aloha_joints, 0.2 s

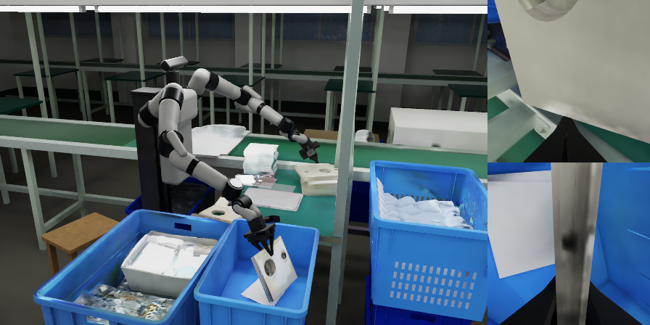R joints -38 49 -44 -67 -17 15 -36, 554 -433 16, 45 -13 -88, 85 -23 47, 16. L joints -50 48 -57 -83 -4 43 -31, 580 329 86, 50 20 -85, -79 -30 -53, 0. Camera 898 -1663 812, -31 89 -34, 94 33 0
[-0.864, 0.831, -1.000, -1.450, -0.070, 0.744, -0.534, 0.00, -0.660, 0.855, -0.764, -1.167, -0.295, 0.263, -0.635, 0.18]

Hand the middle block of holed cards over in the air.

[-0.865, 0.811, -1.007, -1.466, -0.073, 0.768, -0.531, 0.00, -0.635, 0.826, -0.744, -1.126, -0.316, 0.235, -0.614, 0.00]
